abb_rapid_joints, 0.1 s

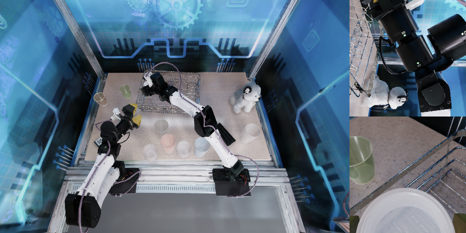R joints 44 147 136 -19 0 0, 508 179 162, 63 60 -49, 69 -72 0, 63. L joints -6 37 15 22 27 -91, 273 198 239, 84 -55 -3, 3 0 100, 93. Camera -170 1 957, 50 1 -87, 1 -100 0
T_ROB_R: MoveAbsJ [43.9,146.5,135.6,-18.8,0.5,-0.5], vmax, fine, tool0;
T_ROB_R: g_MoveTo 63.1;
T_ROB_L: MoveAbsJ [-6.1,37.3,14.8,21.6,27.1,-90.9], vmax, fine, tool0;
T_ROB_L: g_MoveTo 92.8;

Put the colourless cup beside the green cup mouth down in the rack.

T_ROB_R: MoveAbsJ [43.4,150.0,131.9,-13.4,0.1,-0.8], vmax, fine, tool0;
T_ROB_R: g_MoveTo 53.0;
T_ROB_L: g_MoveTo 93.0;
